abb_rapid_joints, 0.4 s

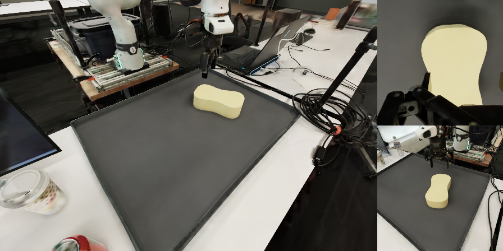R joints 7 10 4 -131 0 142 -9, 524 107 158, 0 1 -100, -35 93 1, 89. Camera 923 -371 473, -51 47 -72, 67 74 1
MoveAbsJ [7.5,9.6,3.7,-130.7,0.2,141.9,-8.8], vmax, fine, tool0;
g_MoveTo 88.6;

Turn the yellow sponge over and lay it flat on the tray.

MoveAbsJ [9.0,23.7,3.7,-118.0,-2.2,142.9,-9.1], vmax, fine, tool0;
